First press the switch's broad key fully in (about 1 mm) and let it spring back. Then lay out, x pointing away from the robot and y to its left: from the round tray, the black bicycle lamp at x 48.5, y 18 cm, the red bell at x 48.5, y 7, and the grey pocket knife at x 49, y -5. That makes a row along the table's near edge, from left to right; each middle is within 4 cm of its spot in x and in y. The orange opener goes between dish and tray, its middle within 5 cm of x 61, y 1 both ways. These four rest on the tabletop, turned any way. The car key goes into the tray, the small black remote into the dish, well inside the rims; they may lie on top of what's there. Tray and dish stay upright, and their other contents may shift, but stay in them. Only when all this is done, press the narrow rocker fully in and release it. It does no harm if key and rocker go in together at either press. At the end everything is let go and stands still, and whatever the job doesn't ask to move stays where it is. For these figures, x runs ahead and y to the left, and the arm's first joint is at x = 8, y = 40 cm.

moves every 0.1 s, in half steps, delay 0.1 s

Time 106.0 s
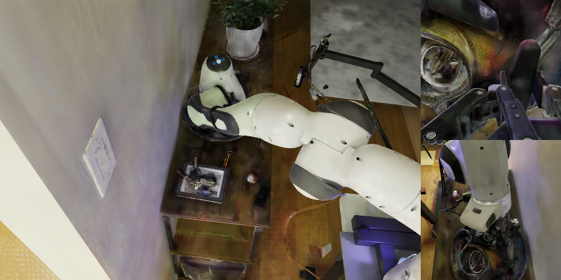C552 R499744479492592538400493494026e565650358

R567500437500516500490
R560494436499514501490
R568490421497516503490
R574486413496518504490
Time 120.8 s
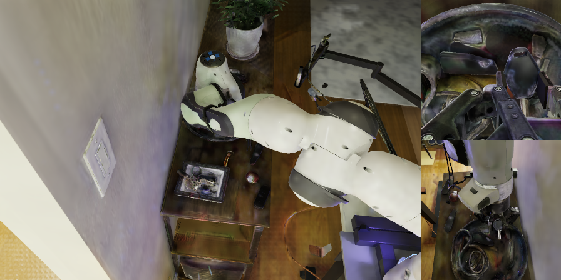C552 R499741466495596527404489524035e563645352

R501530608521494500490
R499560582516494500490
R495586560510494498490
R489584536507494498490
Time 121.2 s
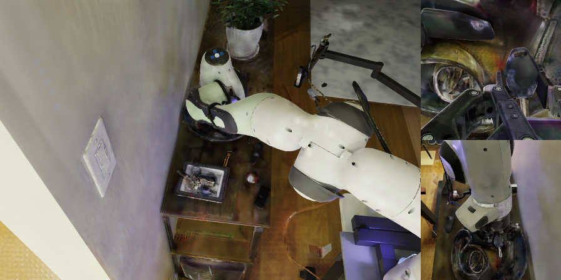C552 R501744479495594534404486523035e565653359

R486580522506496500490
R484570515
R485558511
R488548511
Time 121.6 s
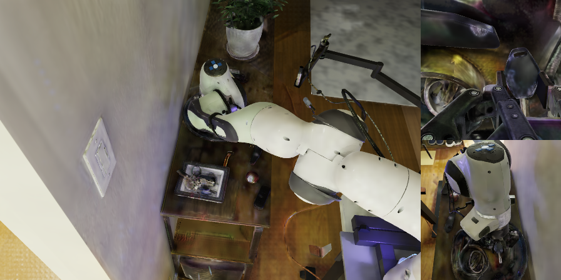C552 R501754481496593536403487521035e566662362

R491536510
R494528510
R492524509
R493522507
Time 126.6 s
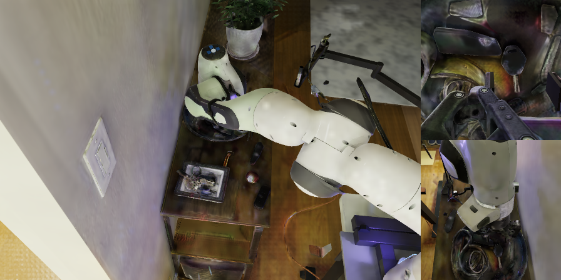C552 R501744472498597525404491527056e566651359

R540486359485508505500e472390387
R557486342482508505500e478378377
R573490327481510507500e489372370
R591494313479512505500e501370367
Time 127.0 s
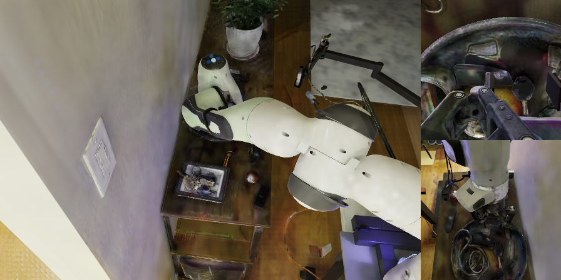C552 R503745458499598522404492529056e561643347

R606500305479512505500e513370367
R620506299478512507500e528372372
R629510294478512507500e540376380
R638514296476512506500e549382391
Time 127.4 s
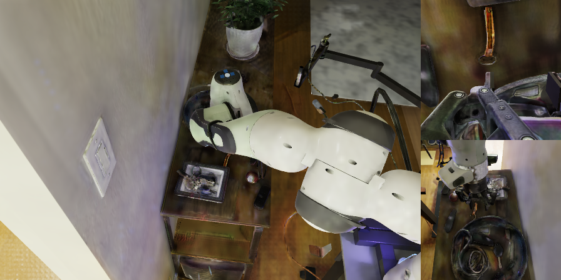C552 R514746437499599515406494533056e560630330

R640514300478512504500e557388403
R635514312478512504500e560396417
R624512327479510505500e563406433
R611508347480508504500e561416447
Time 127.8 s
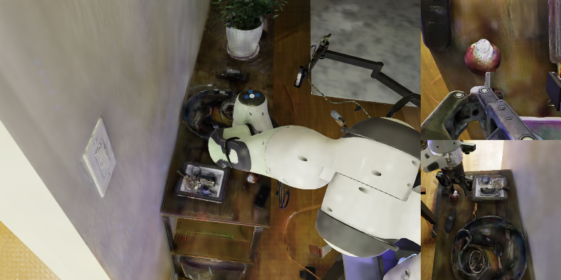C552 R531750414502600508408499538056e564620317

R593504371483508507500e556426461
R568498400486506506500e548438476
R541494427489504509500e540450488
R524492446491504508500
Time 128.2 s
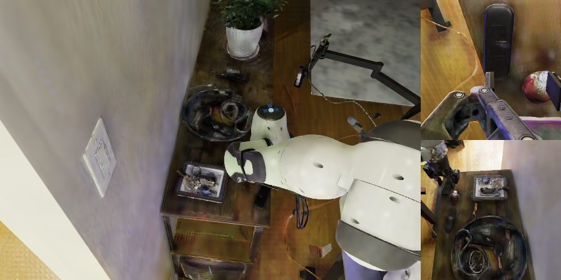C552 R543752401504600504408502540056e567615311

R514490457492504509500
R512492460492504509500
R512492460492502509500
R510492458492502509500
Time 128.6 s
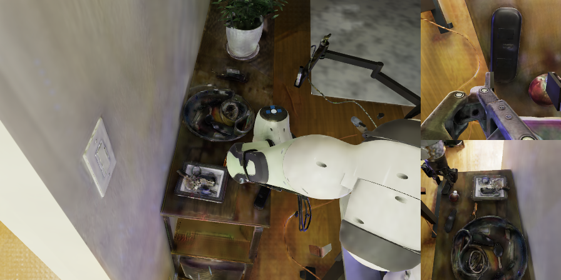C552 R544752400504600503409502541056e568613310

R510492461493502507500
R507492471495502506500
R503492481496502504500
R500494494
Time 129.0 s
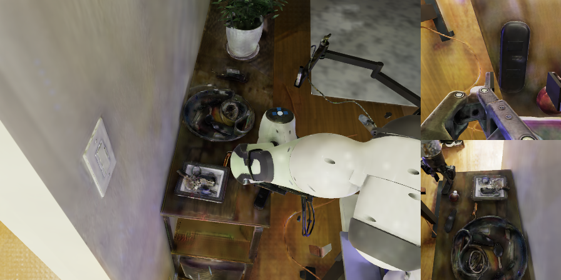C552 R545751395501600500409501541056e570611310

R497498503
R498500506
R499504507
R499504507
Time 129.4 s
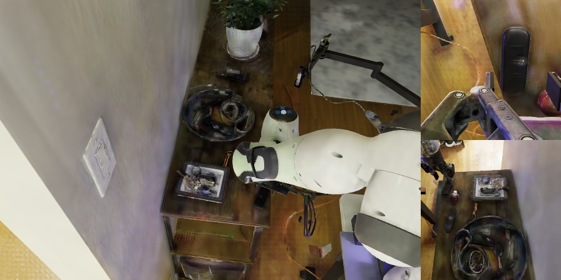C552 R545750394499600499409500542056e572609311

R499504507
R499504507
R499504507
R499504507
R499504507
R496522507
R492538509
R492554509
R495564512
R498564511
R501560511
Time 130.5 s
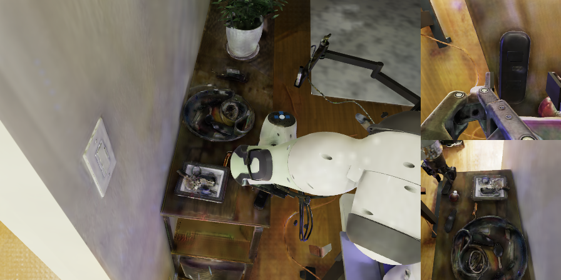C552 R544756394499600499409499542056e569612312

R500552506
R501544501
R500532500
R500522500
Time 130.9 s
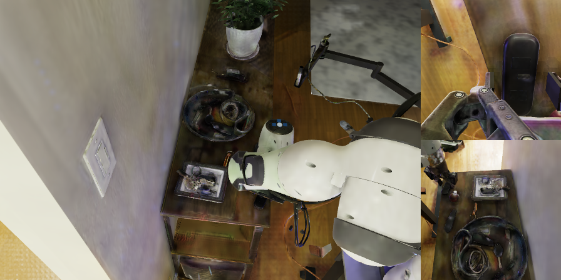C552 R545762394500600499409500542056e566616314

R499514501
R497512503
R499510504
R499510504
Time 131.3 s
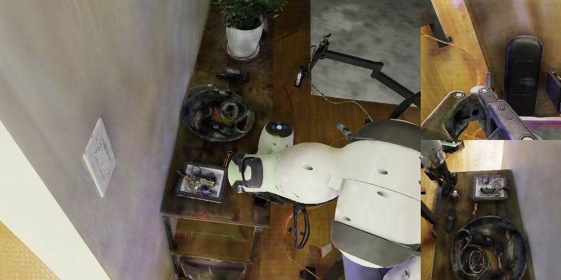C552 R545763394500600499409500542056e565617314

R499512504500500500460
R497512503500500500460
R499510501501500499460
R500506503501500499461
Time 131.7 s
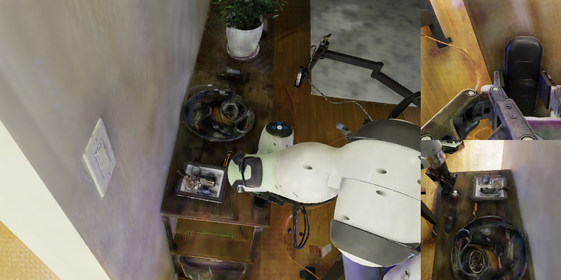C552 R545764394500600499409500542037e565618314

R501506501501500499466
R501504501501500499466
R501492501501500499466
R501480501
R501452501
R503424500
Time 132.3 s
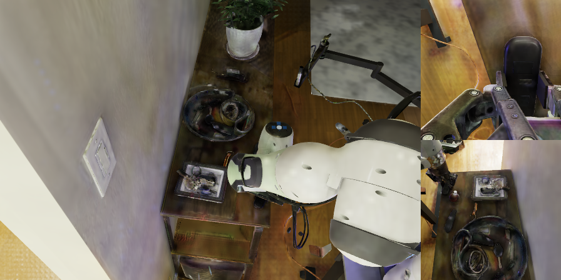C552 R545764395499600500409500542034e565617314

R502398494
R503384481
R506408466492504501490
R513438458489504503490
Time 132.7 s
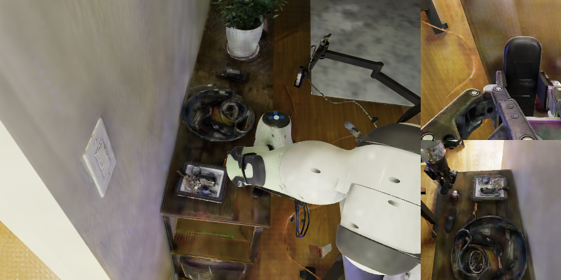C552 R543753400501600505408499540034e567615310

R519464455487504502490
R523478459489504501490
R522480463489502501490
R518480465489502501490
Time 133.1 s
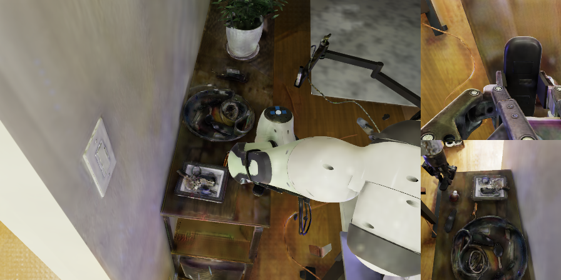C552 R543750398501600504409499541034e570611308

R511478467490502502490
R500478473492502503490
R490482481495500506490
R487488491498500506490
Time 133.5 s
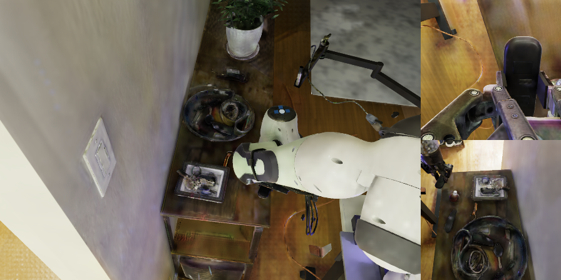C552 R547748395502600501409501542034e572609308

R490494499
R495498506
R498502509
R501504508
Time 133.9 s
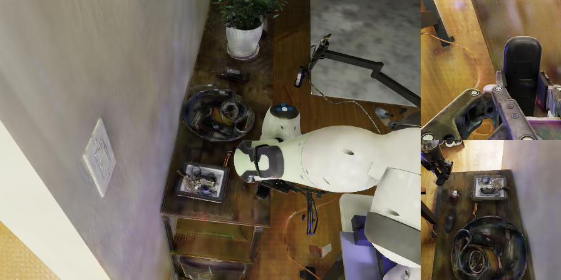C552 R545747393499600499409500542034e575606309

R501504508
R501504508
R501504508
R501504508
R501504508
R500504506
R500504506
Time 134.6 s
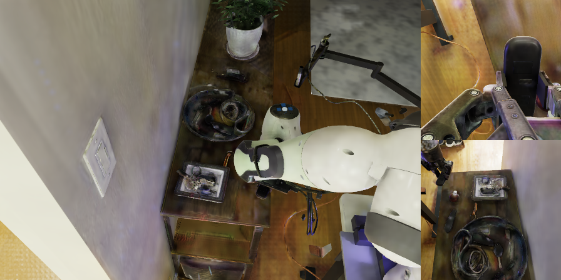C552 R545746394499600500409499542034e575606309

R502506504
R471506512500484497490
R442504518500468497490
R442504518500470500490
R429504523499464499490
R423506523497460497490
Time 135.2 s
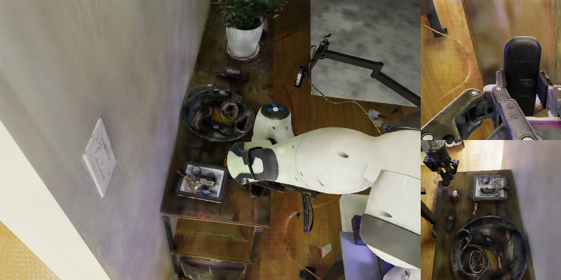C552 R539746395500600501405499531034e573608310

R437504519496468499490
R428504521496464499490
R423504523496458499490
R437504516496466499490
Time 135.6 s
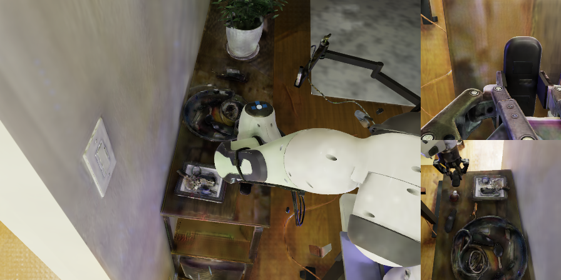C552 R529747398500600502401500513034e570611312

R429504520496464499490
R422504522496462499490
R432504517496466499490
R423504520496462499490
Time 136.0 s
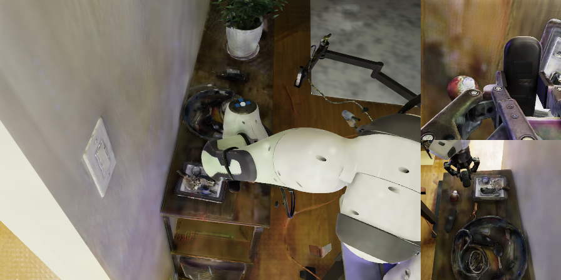C552 R519747400500600502400500494034e567615314

R419504522496456499490
R411504522494450498490
R405504525494448498490
R411516525496454499490
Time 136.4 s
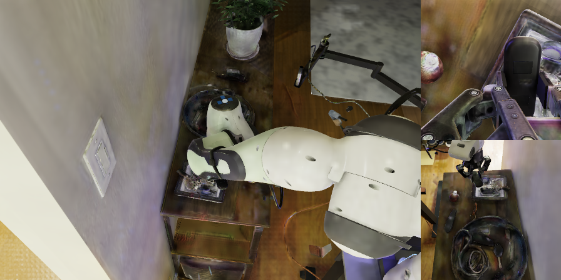C552 R508747403500600502404500472034e564619318

R419530525496460499490
R446542516497474497490
R469550510496484496490
R485546505496492496490
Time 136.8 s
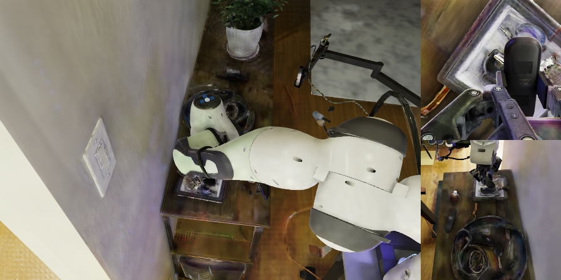C552 R498750406499600502410500456034e561626322

R490538502496496499490
R490522499
R489508498
R487500499495498503490
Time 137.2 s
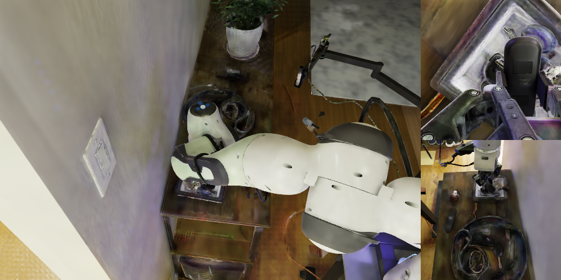C552 R498756406502600502411503454034e559631324

R487498499496498504490
R487498499496498504516
R489500498495500503516
R489500498495500503516
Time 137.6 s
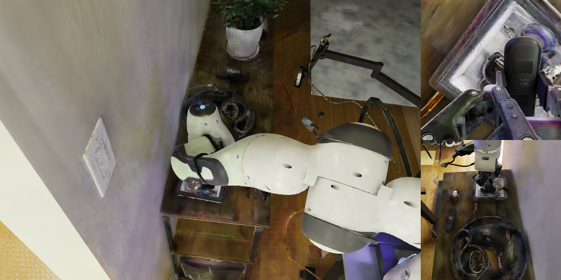C552 R497756407502600502412502453037e558631324

R491500498495500503511
R496484496
R498472496
R501450496
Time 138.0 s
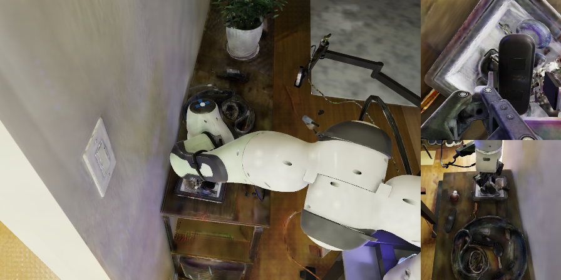C552 R496756407500600500412500453050e559631325

R502432494
R509420511504486498500
R516416527505470497500
R520436520507472495500
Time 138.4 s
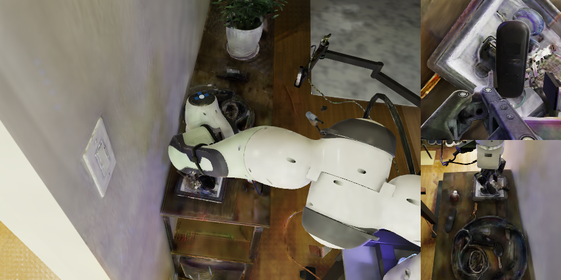C552 R494749409499600501413500450050e559629325

R522458509502482494500
R520476496501492496500
R519486493500496494500
R518488492
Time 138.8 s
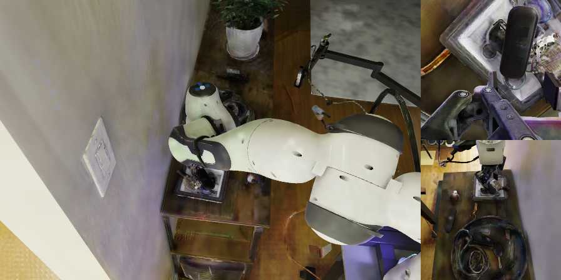C552 R495744412499600503418500442050e561627325

R518488492
R515488492
R512488492
R511490491
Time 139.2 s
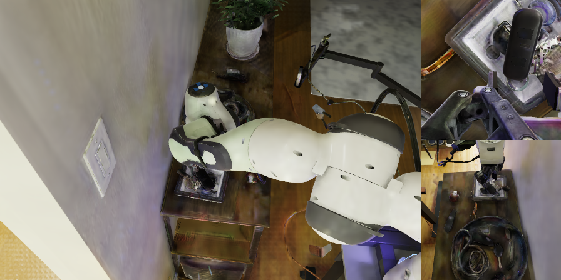C552 R496744412501600503420502441050e561626325

R508494491
R504498493
R500502494
R499504499
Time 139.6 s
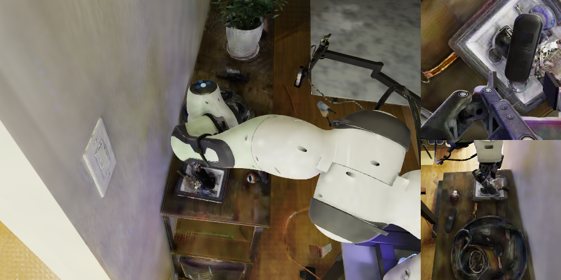C552 R497742411501600502419502441050e562624325

R499504501
R499502504
R498502506
R498502506
R498502506
R498502506
R498502506
R498502506
R497502519503496500500e496508507
R493502556506488500500e493522529
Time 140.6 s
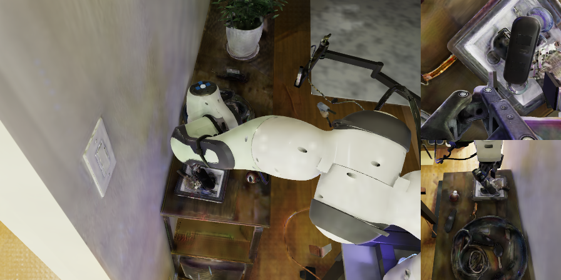C552 R497742411501600502419502442050e562624325

R491504607508474499500e491544561
R491510663510458501500e489570600
R498520710511448499500e494596634
R512534733511440497500e504616656
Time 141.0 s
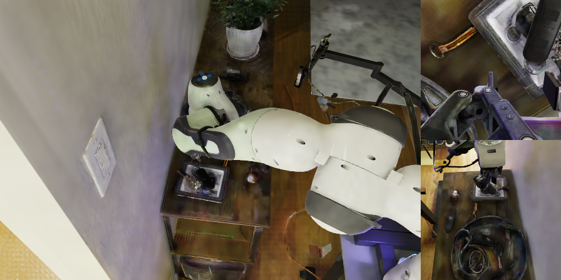C552 R498740424500600507426505433050e562627332

R526544729511440494500e518626660
R533548703507442493500e527626650
R531546661504450493500e533614626
R516538608502462494500e528592589
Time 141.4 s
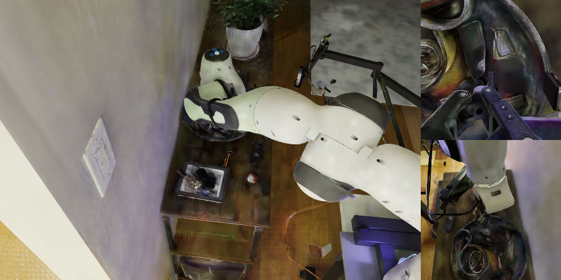C552 R505743458499599514446511416050e564639351

R498530554501474496500e517564553
R483522517498484496500
R479516497497488497500
R483514493496492499500
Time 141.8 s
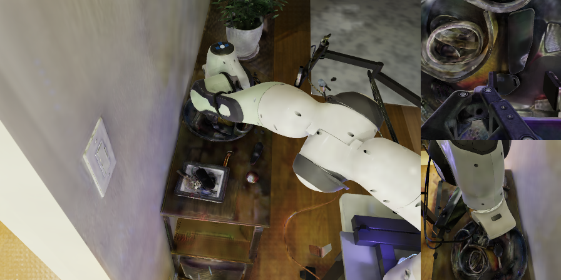C552 R508745469499599516456514411050e567646360

R491514495496494499500
R496516496494494498500
R497514497496494499500
R497512503
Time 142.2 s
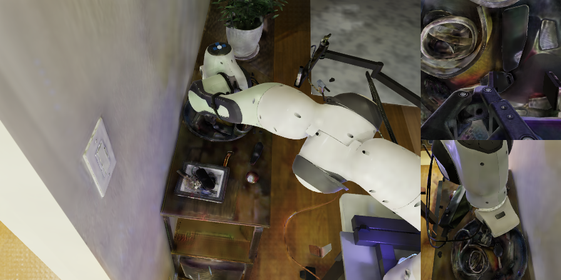C552 R506746468499599515458513410050e567647360

R499508504
hold
hold
R497496497
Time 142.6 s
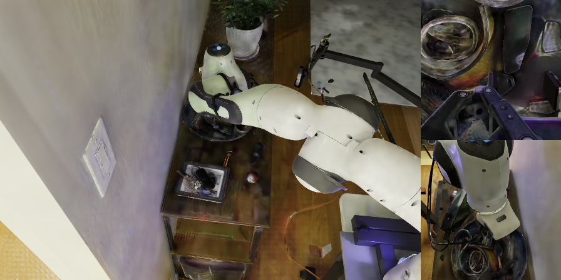C552 R507748469500599515459513410050e567649361

R497496497
R498498496
R498498496
R500498497
R500498497
R500498497
R500498497
R499518501497504500496
R495536506497506500500
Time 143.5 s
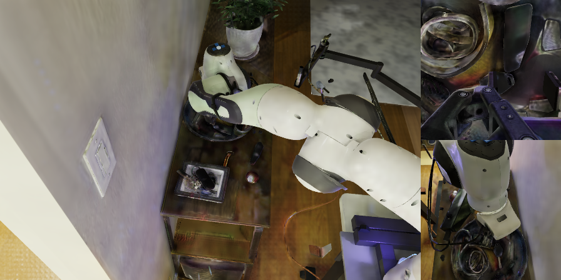C552 R506747468499599514459513410050e568650362

R496552510
R494562516
R495562517
R493558517
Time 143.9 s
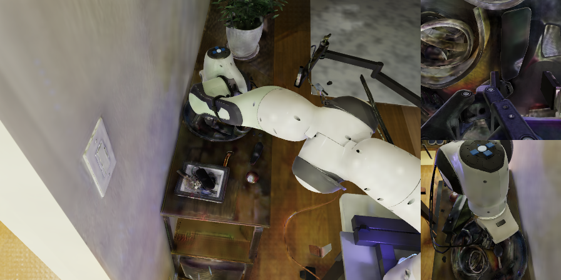C552 R507753468500599512459511410046e568653363

R494548513
R494542510
R495530509
R494520510504504504500
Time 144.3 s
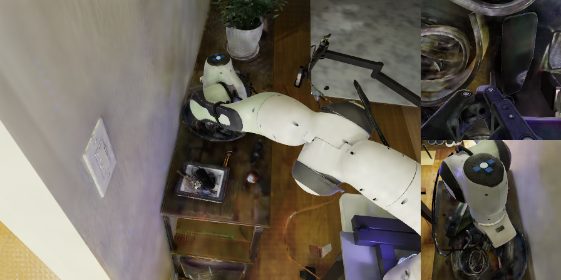C552 R507760468501599511459511410046e569658365

R492512512504504504500
R492508512506504502500
R492508512506504502500
R492508512506504502500
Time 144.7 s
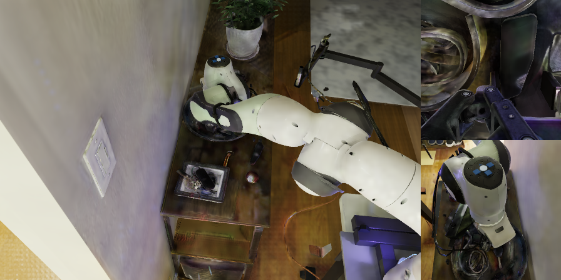C552 R507761468500599511458510410046e569659365

R495510509504502501460
R498510506503502500460
R499508504501500501460
R501508501500500500471
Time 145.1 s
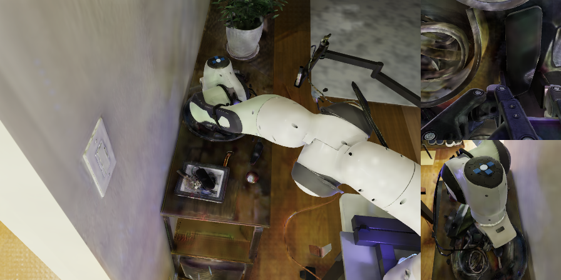C552 R506761470499599513457512410028e569660365

R503506500500500500474
R503506500499500499474
R503492497499500499474
R503480497
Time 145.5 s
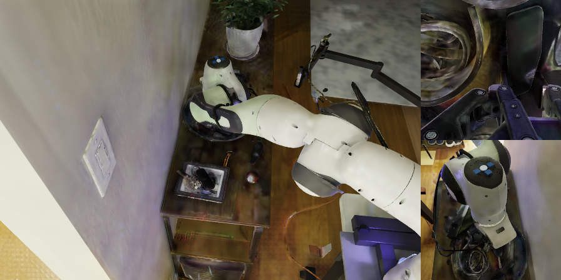C552 R506761470499599514457512410026e569660366

R502450494
R504422493
R504394490
R507376483
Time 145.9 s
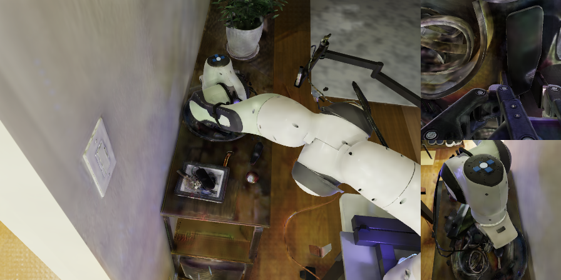C552 R505758471498599515457513411026e569659366

R514400475496500496490
R521432470494500495490
R527464470494500492490
R529482470494498492490
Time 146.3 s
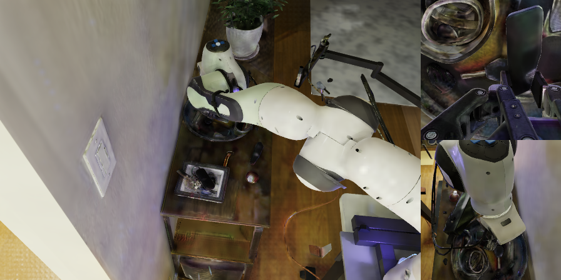C552 R503746472496599516456513411026e569653364

R528486474494498492490
R527482476495498493490
R527482479495498493490
R530488484495500493490
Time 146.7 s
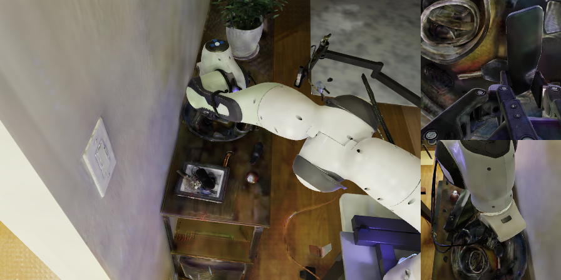C552 R502744471497599515457513411026e568651363

R532500488495502493490
R531512495496502496490
R523518501
R511518502
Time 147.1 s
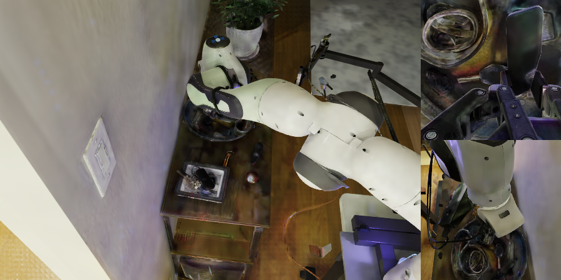C552 R506742468499599513457512410026e568647361

R499510504
R492504506
R489502506
R489502506
